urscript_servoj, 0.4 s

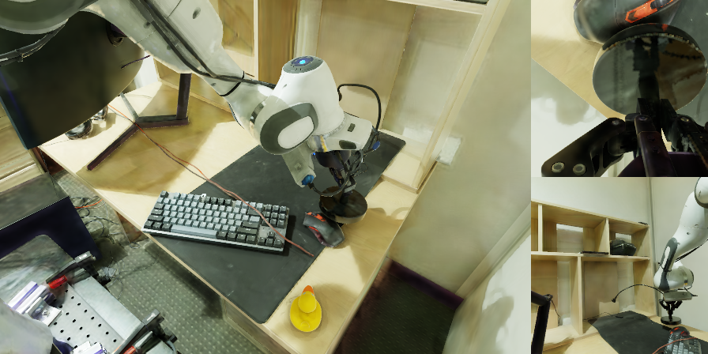R joints -1 39 -23 -106 12 164 13, 662 -309 111, 28 -28 -92, 67 74 -2, 16. Camera 96 -467 630, 62 43 -66, 58 -82 1
servoj([-0.0179, 0.6782, -0.4091, -1.8584, 0.2092, 2.8641, 0.2191])
rq_move(209)

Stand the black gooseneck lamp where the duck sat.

servoj([-0.2881, 0.6774, -0.2226, -1.7686, 0.2505, 2.8902, -0.0822])
rq_move(255)
